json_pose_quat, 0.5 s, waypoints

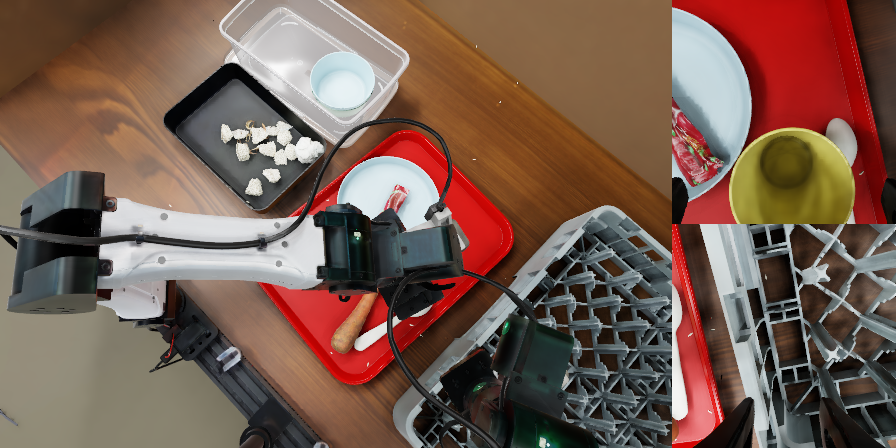R 238 -171 151, 16 -3 -99, -23 -97 0, 33. L 309 5 128, 41 -18 -89, -32 -95 4, 94. Camera 142 4 772, 20 18 -96, 70 -72 1
{"right": {"position": [0.238, -0.171, 0.151], "rotation": [0.008, 0.990, -0.115, 0.083], "gripper": 0.033}, "left": {"position": [0.309, 0.005, 0.128], "rotation": [0.059, 0.961, -0.153, 0.223], "gripper": 0.094}}

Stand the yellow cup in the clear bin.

{"right": {"position": [0.238, -0.170, 0.151], "rotation": [0.008, 0.990, -0.114, 0.083]}, "left": {"position": [0.305, 0.000, 0.070], "rotation": [0.038, 0.958, -0.161, 0.235]}}
